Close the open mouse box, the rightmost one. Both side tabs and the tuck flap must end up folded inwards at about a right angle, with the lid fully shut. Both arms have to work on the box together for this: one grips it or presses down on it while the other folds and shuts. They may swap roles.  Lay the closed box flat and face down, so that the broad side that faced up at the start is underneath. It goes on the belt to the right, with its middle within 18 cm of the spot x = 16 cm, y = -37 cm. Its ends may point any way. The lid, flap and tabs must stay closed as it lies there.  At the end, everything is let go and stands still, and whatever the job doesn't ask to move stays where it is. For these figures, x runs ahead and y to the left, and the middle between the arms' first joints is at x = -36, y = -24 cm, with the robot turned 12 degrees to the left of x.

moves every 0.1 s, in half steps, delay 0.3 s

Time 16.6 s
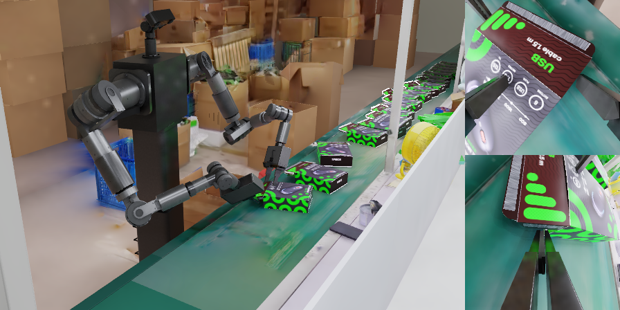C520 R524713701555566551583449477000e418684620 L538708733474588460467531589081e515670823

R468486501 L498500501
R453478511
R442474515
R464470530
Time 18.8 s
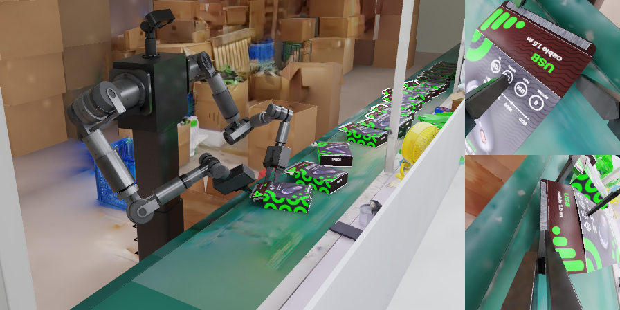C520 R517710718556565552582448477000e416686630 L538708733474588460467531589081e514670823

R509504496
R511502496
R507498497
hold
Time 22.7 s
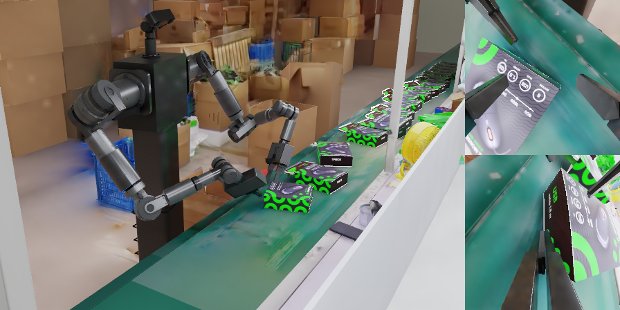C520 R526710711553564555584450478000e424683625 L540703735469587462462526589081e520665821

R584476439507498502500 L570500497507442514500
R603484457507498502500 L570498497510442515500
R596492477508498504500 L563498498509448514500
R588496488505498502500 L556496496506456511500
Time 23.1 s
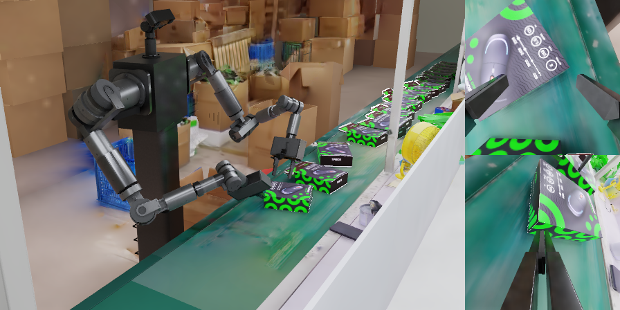C520 R537704692550563560585454477000e429678615 L556700736479587456420510560081e520665819

R569500496505498502500 L542498497505466509500
R553498499 L531498497503474507500
R528498500 L518498497501486504500
R507496502 L504498499
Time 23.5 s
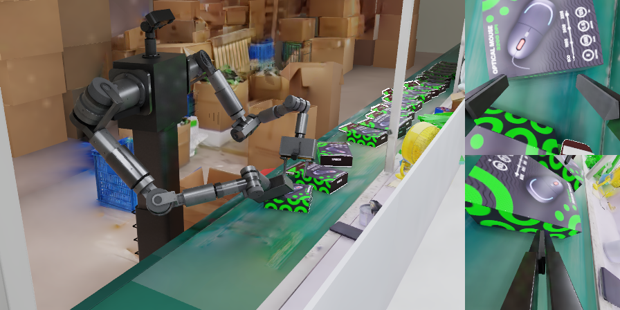C520 R552704689548561563587456477000e440672616 L566700736485588456406502535081e521664816

hold
hold
hold
R500504506 L502510499500500500460
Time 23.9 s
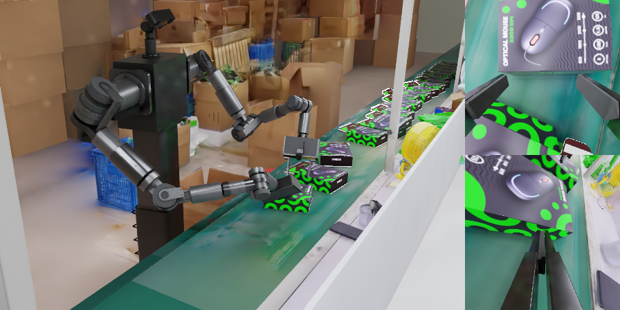C520 R556704689548561563587456476000e443670618 L568700736486588455404500529081e521663815

R500506513 L502520499500500500460
R502516510 L500530500500498500460
R500528504503498501500 L500536500500498500460
R499532503 L498540501500498500470
R498532501 L498540501500498500490
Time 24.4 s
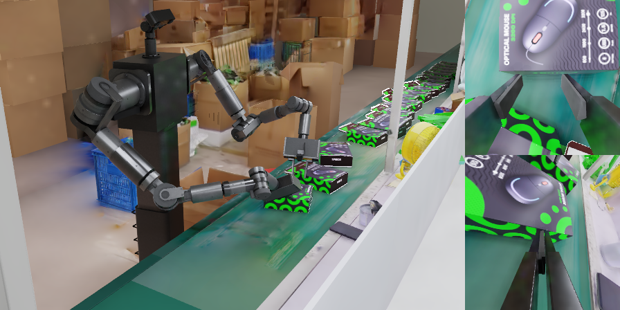C520 R557704691549560563586455476000e444670619 L569702735488588455404500527031e521664815

R499524503 L496530500
R498518501 L496520500
R500510506 L496512495
R502504510 L496506491
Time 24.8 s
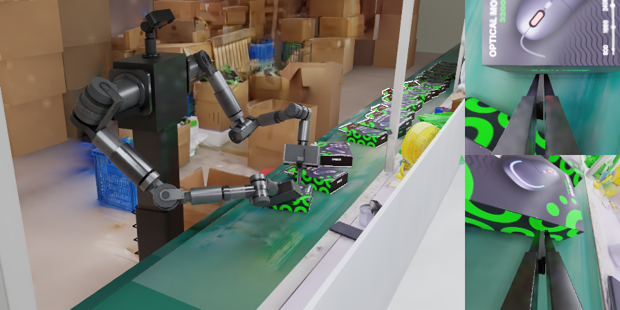C520 R557710691548560564587456476000e443671621 L569710735488588455403501526000e518666816

R502500512 L496502491
R502500510 L497500493
R500500506 L499500496
hold
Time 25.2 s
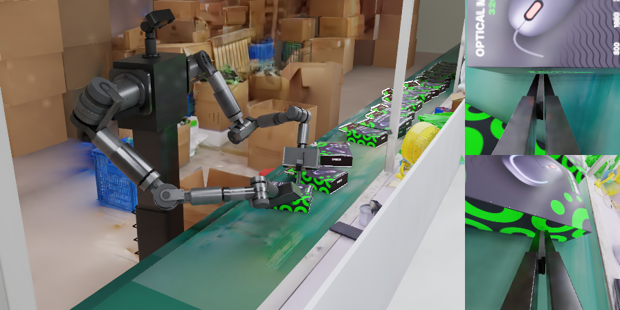C520 R557712692548560564587456476000e443671622 L569712735489589455403501526000e518667815

L499498496
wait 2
R499488503 L499488496494500502500
R499476503502498499500 L499476496491500504500
R498462494506496498500 L496464491484500504500
R498452488507496497500 L496454482480500503500
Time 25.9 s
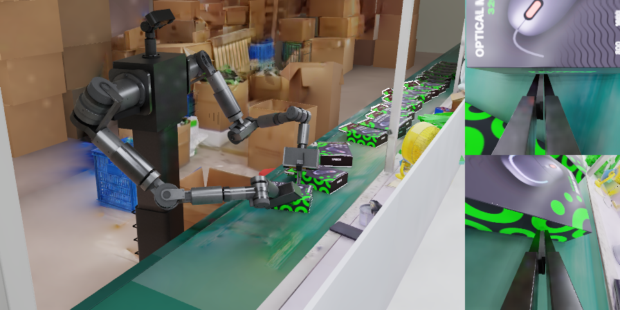C520 R557712692548560564587457476000e443671622 L569711735488588454403500526000e517667815

R497452480506498498500 L495452474479500506500
R495456476506498498500 L492458469481500505500
R493460475507496497500 L492460467480500503500
R493464475507496497500 L490464467479500506500
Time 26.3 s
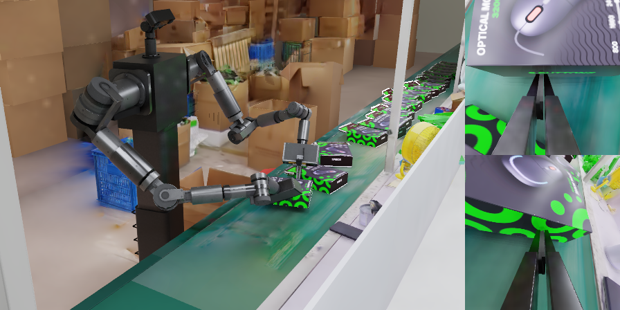C520 R556703690547557567587457476000e443670619 L568704732484581444403499526000e517667816

R495470476506496498500 L491470471479500506500
R494472479506496498500 L493472471479500506500
R496474482506498498500 L493478475479500506500
R496476482508498499500 L493478477479500506500
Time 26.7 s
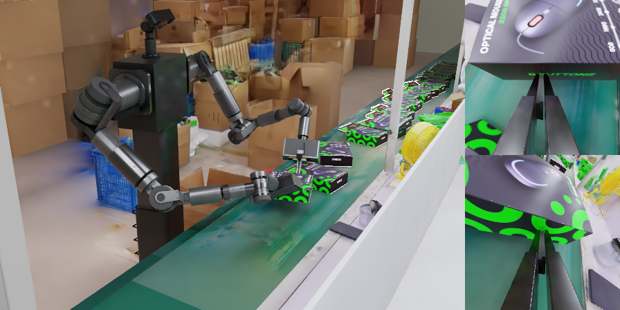C520 R555696684546553571587457476000e443670615 L567696726482572432403501526000e516668814

R495482487508496499500 L493480481479500506500
R496484489506496498500 L493482481479500506500
R496490495 L496490489489500504500
R498496501 L498498494
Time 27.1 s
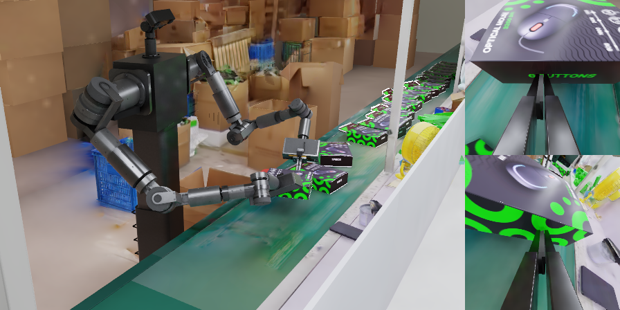C520 R554691680545548575587457476000e442669612 L565691721479558421403501526000e513670814

R500498504
R500498504
R500498504 L499498496
R500498504 L499498498
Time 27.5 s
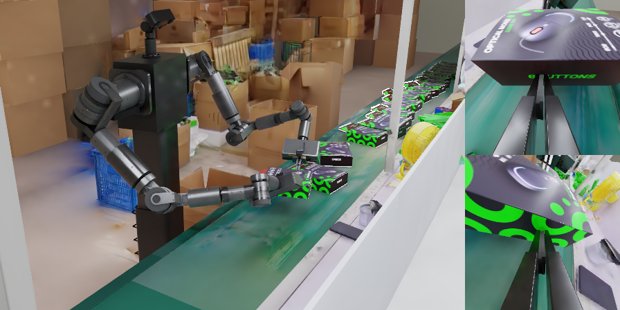C520 R554690679545548575587457476000e442669612 L565691720478555419403500526000e512671813

R500498504 L499496498
R500498504 L497498497
R500498504 L497498497
R500498504 L499498496
R500498504 L499498498
R498498505
R490498495504498499500 L489498489494500502500
R482500487508496499500 L481498479491500504500
R478502482508496499500 L478500474491502504500
R478502482508498499500 L478498474490502502500
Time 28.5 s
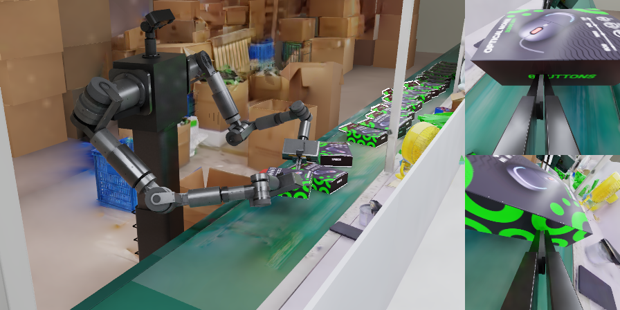C520 R554689678545547576587456476000e441669611 L565690719479554419403501526000e511671813

R479502484508498499500 L478498476490502502500
R479502484509496496500 L478498476491502504500
R478502482509496496500 L478500476491502504500
R479502484508498499500 L478500476491502504500
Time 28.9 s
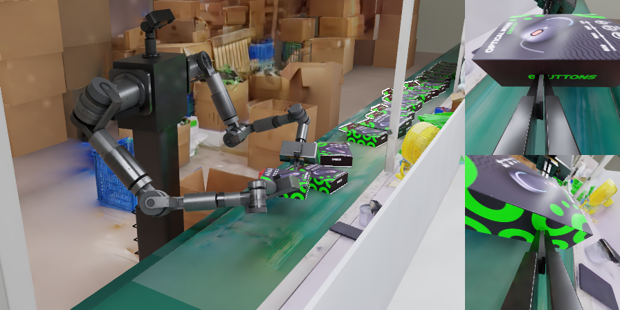C520 R549689674544541580587457475000e438671609 L561690715477548415404501527000e508673811

R479502484508498499500 L478498476489500504500
R478502482508496499500 L478498476488500502500
R478502482508496499500 L476500477491502504500
R478502482508498499500 L476498477491502504500
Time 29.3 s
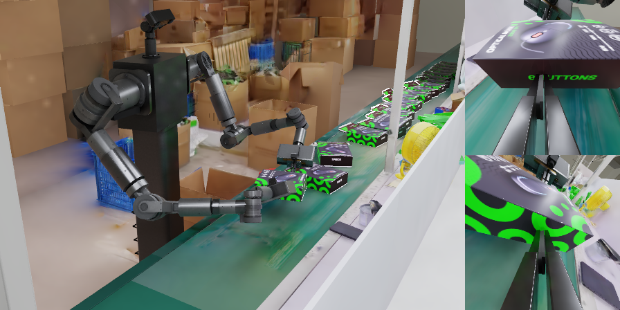C520 R545689670543535583586456474000e434673608 L557690711475542412404500527000e505675809

R478502482508498499500 L478498476491502504500
R479502484507496497500 L478498476491502504500
R479502484507496497500 L476498475489500504500
R479502484508498499500 L479500478490500502500
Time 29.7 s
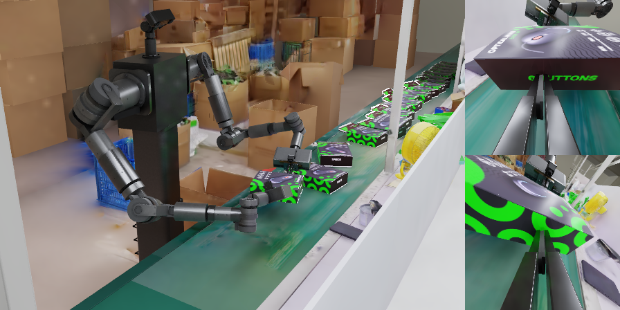C520 R541689666541529586586457474000e431675607 L552690706474535410404500528000e501677806

R479502484508498499500 L479500478491502504500
R479502484507496497500 L478498476491502504500e492504501
R479502484507496497500 L478498476491502504500e491506505
R479502484508496499500 L476502481491502504500
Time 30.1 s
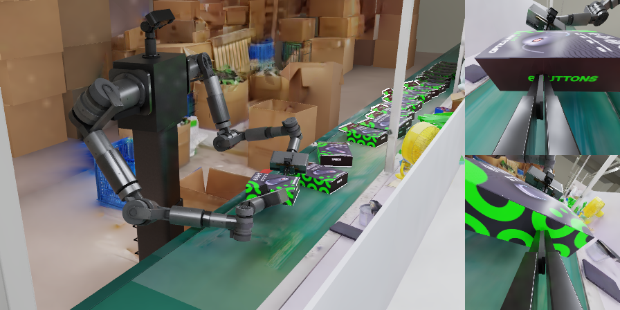C520 R536689663540523589586457473000e428676606 L548691702473528408404500529000e497679805

R478502482508496499500 L477500479491502504500
R480502482507498497500 L478500476491502504500
R480502482507498497500 L478498476491502504500
R481502484508496499500 L478498476491500504500e493504505
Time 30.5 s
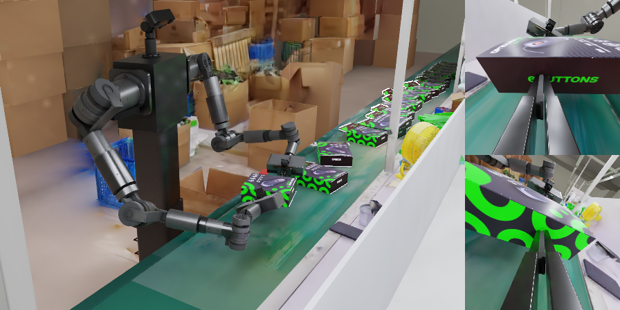C520 R532689659537517591586457473000e426676605 L544690697471521407404500530000e496680804

R482502485508496499500 L479500478491500504500e495504508
R479500484507498497500 L478504481493502503500
R479502484507498497500 L479500478491502504500
R478504482508496499500 L478498476489502504500
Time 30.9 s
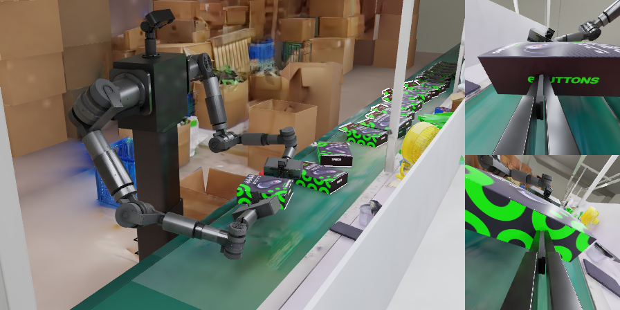C520 R528689655536511593586457472000e424677604 L540690693471513405405501530000e493681802

R479502484508496499500 L478498476491502504500
R481500484507496497500 L478500476491502504500e499502503
R481502484507496497500 L478498476491500504500e500502506
R482502485507498497500 L478504481493502503500
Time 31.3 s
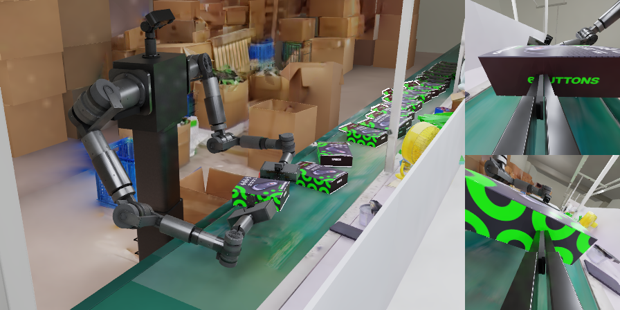C520 R523689650534504594585457471000e423677603 L536690688469505405405501531000e492681801

R489500493516500532500 L485502489507502536500
R497500499524500570500 L494498496522500569500
R499500503528498586500 L497498499527500584500
R499498503533498592500 L497500499531500593500e513498518
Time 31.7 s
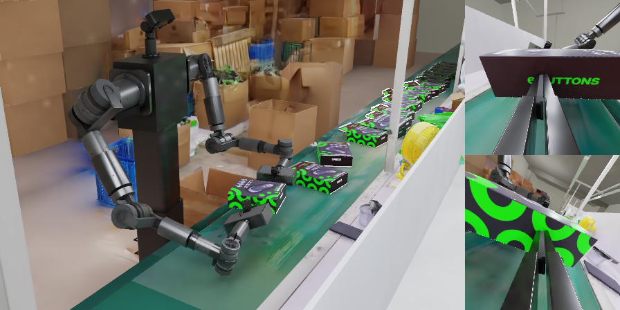C520 R520689647533500594592476468000e423677603 L533691685469501405407480531000e491682801

R499500503534500596500 L497500499532500597500e514498520
R500500504532500597500 L498502501534502596500
R500500504532498597500 L498500501532502597500
R499500503532500597500 L497500499532500597500
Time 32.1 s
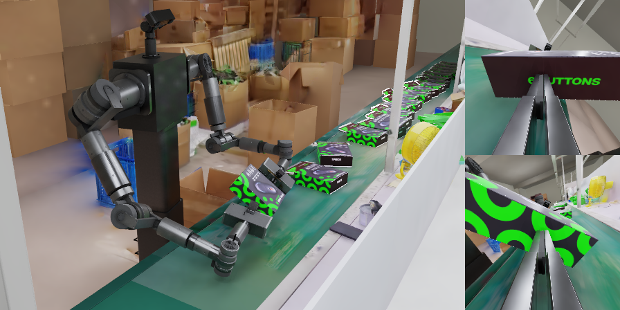C520 R520689647533500594586542470000e422677603 L533691685469501405439423519000e492681803

R499500503532500597500 L499500498534500596500
R499498503534500596500e504502511 L497500499533500599500
R499498503534500596500e505502513 L498500501532500597500
R501496504535500598500 L498500501532502597500
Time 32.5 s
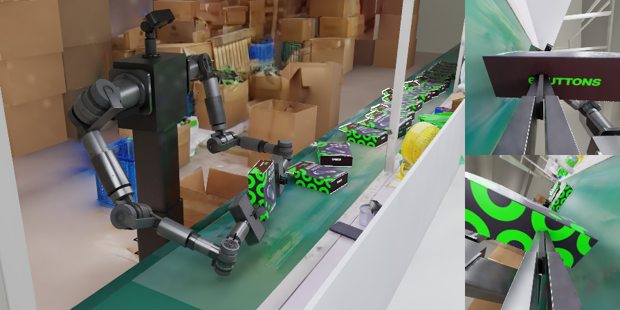C520 R520689647533501594530595489000e422677603 L532691685469501405512401495000e494681805

R500498504535498598500 L500500500532500597500
R500500504532498597500 L499500498534500596500
R500500504531500593500 L497500499531502593500
R500500504529500589500 L498500501529500589500e503498501
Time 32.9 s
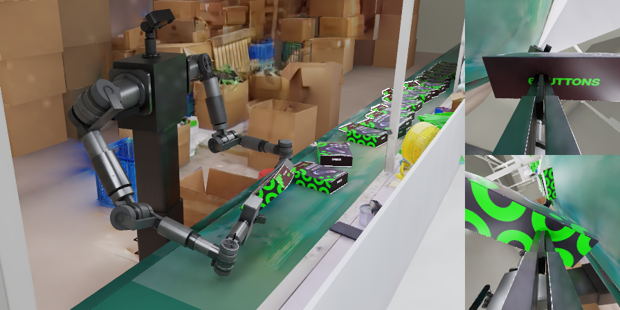C520 R520689647533500594454587516000e423677604 L533690685469501405577442474000e496681808

R492506496512502549500 L491506493520500548500e495502498
R485512489493504509500 L484512485510500505500
R481518484489506504500 L480514482509502496500
R482518485489506504500 L479514484509502496500
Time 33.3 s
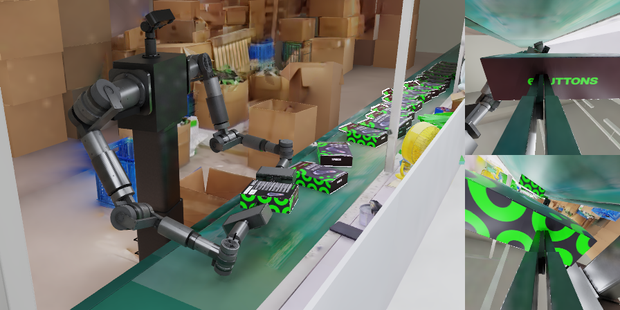C520 R519690646533504594415544529000e420678603 L532691684468503405595500468000e497680809

R480516486491504504500 L481514484509500496500
R480516486491504504500 L481514484507500497500
R482518485489506504500 L478514482507502497500
R482520485487506505500 L480514482509502496500
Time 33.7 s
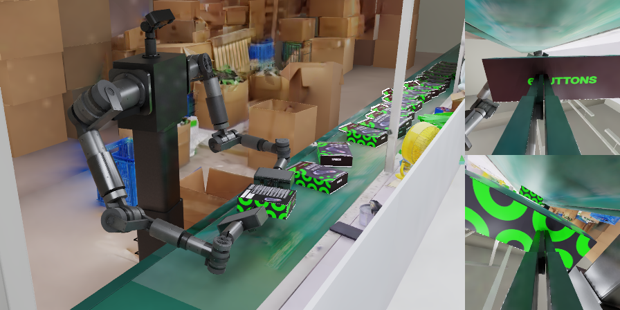C520 R516692643537511592415543529000e415679601 L530695681469510406595500468000e497680809

R482520485487506505500 L481514484509500496500
R482518485487506505500 L481514484509500496500
R480518486489506504500e470506500 L479516484509502496500
R486514490493504503500e480506503 L485508489506502498500
